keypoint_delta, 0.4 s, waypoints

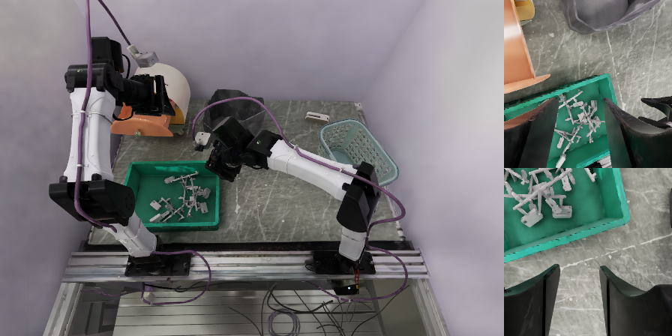R -67 672 389, -58 78 23, 26 -9 96, 46. L -241 532 509, 39 72 58, 92 -31 -23, 51. Camera 852, 3 86 51, 100 -4 0

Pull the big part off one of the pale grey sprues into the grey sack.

R444539482529514468489511462 L499507502502500495512500494
